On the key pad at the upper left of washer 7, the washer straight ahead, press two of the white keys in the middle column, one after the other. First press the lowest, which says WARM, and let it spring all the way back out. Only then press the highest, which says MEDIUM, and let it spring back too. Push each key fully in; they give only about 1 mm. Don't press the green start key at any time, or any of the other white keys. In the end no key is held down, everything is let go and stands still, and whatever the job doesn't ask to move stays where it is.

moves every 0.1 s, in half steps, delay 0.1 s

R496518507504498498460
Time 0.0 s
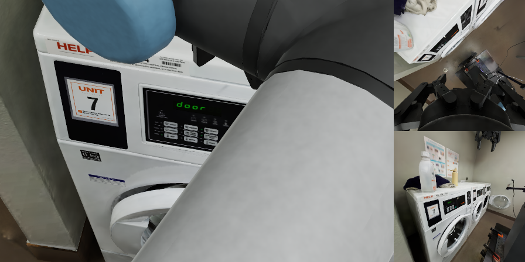C560 R508621329499600499562499422085

R493534512507494495460
R486570524514488492460
R480598535520482489490
R474630545525478484460
R469652554531474481460
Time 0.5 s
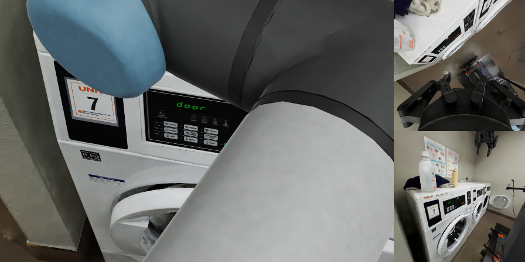C560 R507629333504600505566502425046

R466666556533472478460
R464676560536470477460
R462680559536468477460
R462680559536468477472
R463680557536468477487
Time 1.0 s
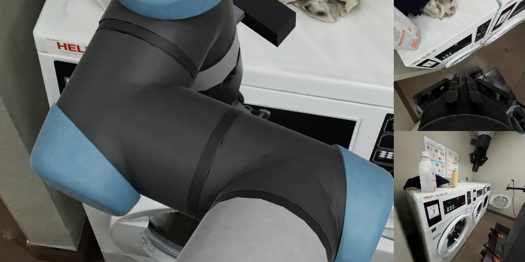C560 R502654343513596525577506436005

R463680557536468477494
R464680555536468477500
R464680555536468477500
R464682555536468477500
R463686557539468476500
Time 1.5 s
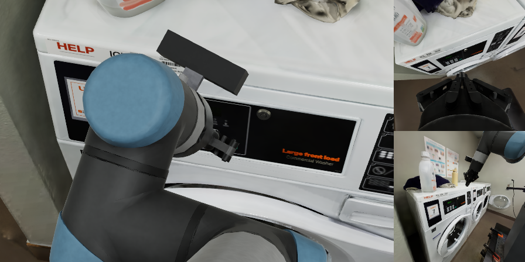C560 R498679354518588545587507451001

R463692557540466474499
R464700560540466474499
R463708562543464474499
R464714563544462472499
R467706557543464474499
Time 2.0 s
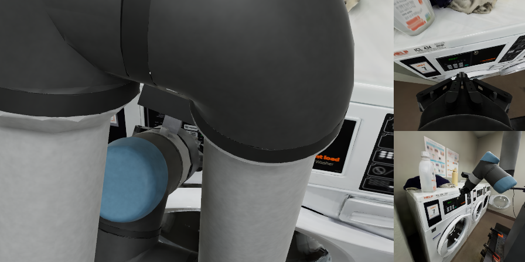C560 R495703364519576562594505465001

R471694550539466476499
R478662538529476482499
R485632531518484489499
R490598522508492493499
R495574518504496498499
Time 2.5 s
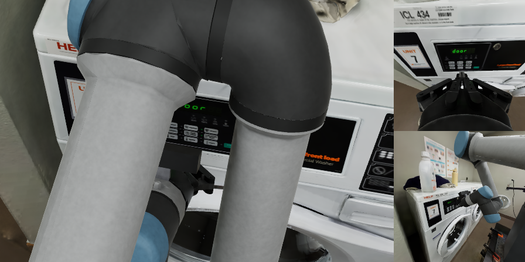C560 R492728372517562576598500478001

R496548511
R497530505
R497518501
R498510499
R498506499
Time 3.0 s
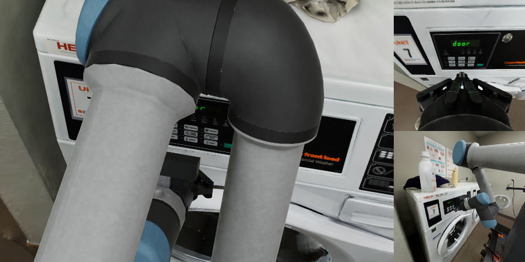C560 R492734373517562577598499479001

R499504497
R499504497
R499502497
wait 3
R502512513
R507524525
R510530535
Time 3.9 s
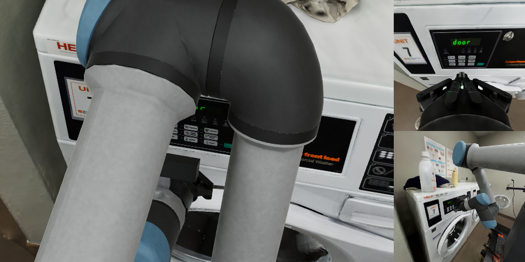C560 R492735374517562577598499479001

R512532544
R511528545500502500499
R511522545
R511516538
R509510533
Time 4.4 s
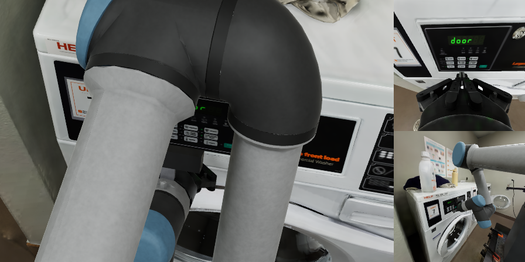C560 R493740380517562577598499479001

R507504525
R504500518
R502498513
R502496508
R502496505
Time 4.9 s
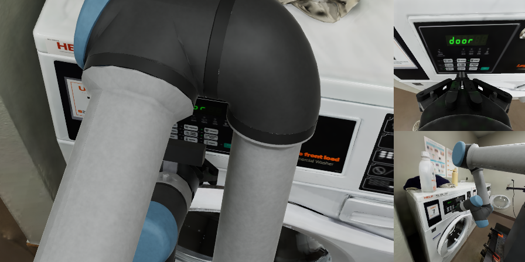C560 R494741382517562576598499479001

R502496505
R502496508
R502498508
R502498508
R501500507
R502500505
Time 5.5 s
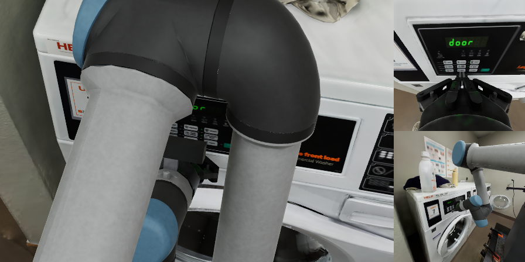C560 R494740383517562577598499478001

R502500505
R502500505
R500500504
R501500503
hold
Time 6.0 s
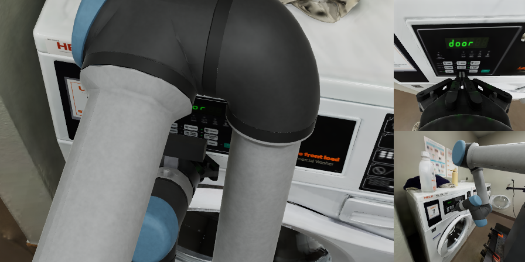C560 R494740384517562577598499478001

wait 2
R498500495
R498498487
R495488484
R496480479
R495466484
R499454490
R500454500
R502458508
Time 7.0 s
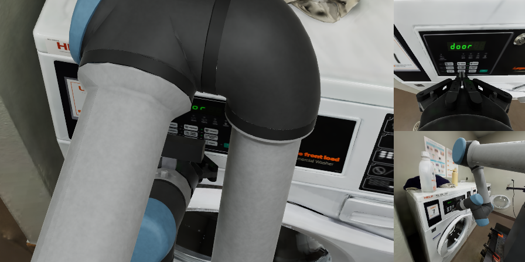C560 R494736382517562577598499478001

R502472513
R504484514
R503492511
R502496505
hold
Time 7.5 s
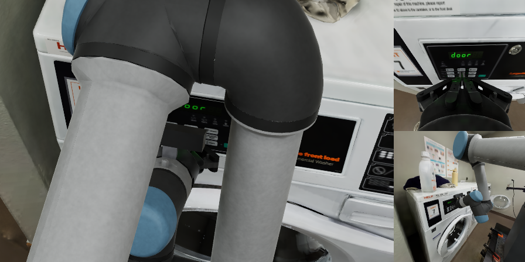C560 R494733384517562577598499478001

hold
R501500503
R500500504
R502502505
R502502505
R502502505
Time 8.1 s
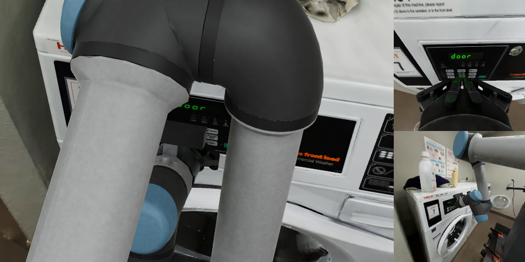C560 R494732384517562577598499478001

R502502505
R502500505
R500500504
hold
hold
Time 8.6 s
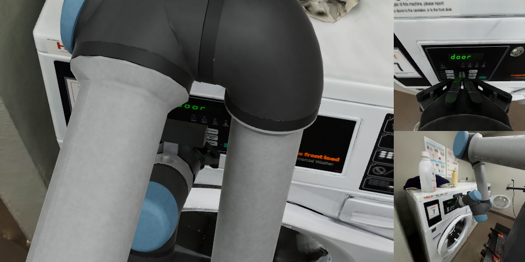C560 R494733385518562576598499478001

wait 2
R498498495
R496498486
R493492468500500500540
R489490450500500500540
R484484427500500500540
R480480410500500500540
R477476402498500499540
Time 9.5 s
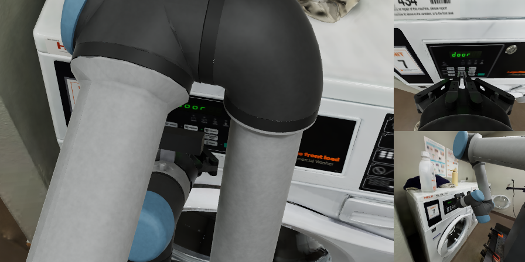C560 R493731379518561577598499478024

R477472399498500499540
R480476413498500499540
R484478427497500501540
R490486448499500502539
R495492465499500502528
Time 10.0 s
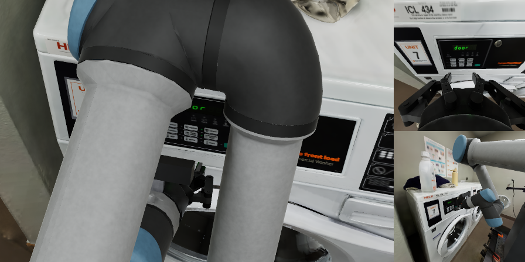C560 R490726367518561577598499478072

R498498478500500500513
R498502487
R500504491
R499504493
R500504496
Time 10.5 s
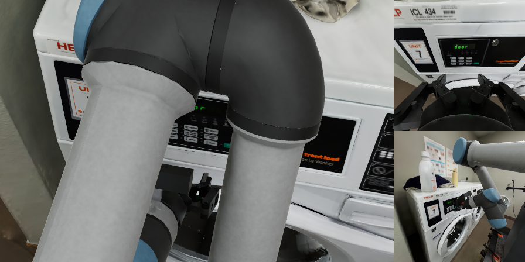C560 R490726365518561577598499478085

R500502496
hold
hold
hold
hold
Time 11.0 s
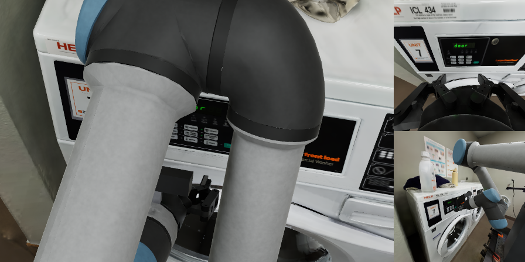C560 R490726364518562577598499478085

hold
hold
hold
hold
hold
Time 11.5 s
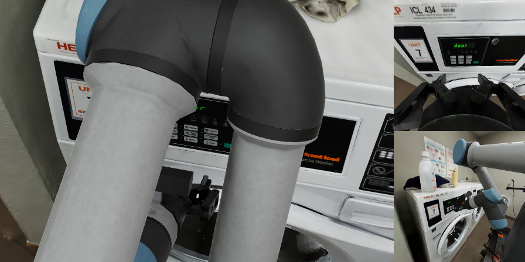C560 R490726364518562577598499478085

hold
hold
hold
hold
hold
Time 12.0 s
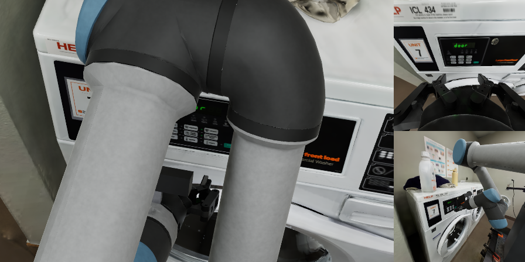C560 R490726364518562577598499478085

done
